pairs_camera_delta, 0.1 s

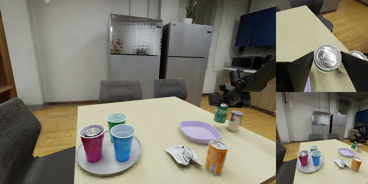R 470 76 749, 10 43 90, 99 6 -14, 54. Camera 393, 3 -96 -26

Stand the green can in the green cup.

position x=+0 y=-8 z=-1 rotation rx=+0.2 ry=+0.0 rz=-0.1 grip=-6
